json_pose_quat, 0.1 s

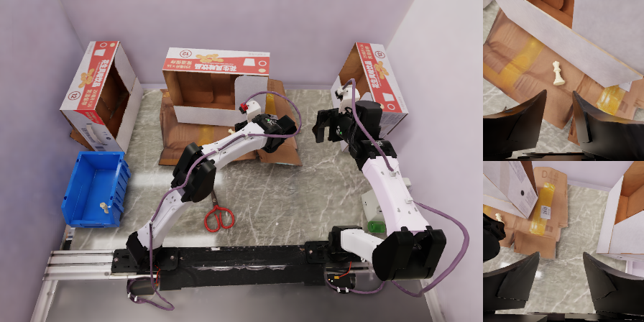R 343 -279 238, 85 19 -48, 21 -98 0, 83. L 389 -19 126, 74 45 -50, 51 -86 -2, 49. Camera -191 45 943, 50 -6 -86, -5 -100 4
{"right": {"position": [0.343, -0.279, 0.238], "rotation": [0.055, -0.857, -0.091, -0.505], "gripper": 0.083}, "left": {"position": [0.389, -0.019, 0.126], "rotation": [0.140, -0.838, -0.223, -0.477], "gripper": 0.049}}

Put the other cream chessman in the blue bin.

{"right": {"position": [0.343, -0.278, 0.238]}, "left": {"position": [0.399, -0.013, 0.110], "rotation": [0.144, -0.835, -0.238, -0.475], "gripper": 0.050}}
